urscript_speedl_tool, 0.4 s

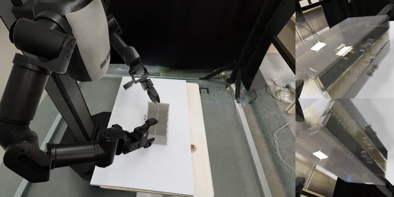R 49 797 488, 62 52 59, 20 -83 52, 92. L 65 796 660, 50 52 -69, -10 83 55, 92. Camera 908, 0 75 67, 100 0 0

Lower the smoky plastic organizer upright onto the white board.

speedl(in_tool([-0.007, -0.011, 0.000, 0.00, 0.00, 0.00]), a=5) # right
rq_move(0) # right
speedl(in_tool([-0.005, 0.011, 0.002, 0.00, 0.00, 0.00]), a=5) # left
rq_move(0) # left
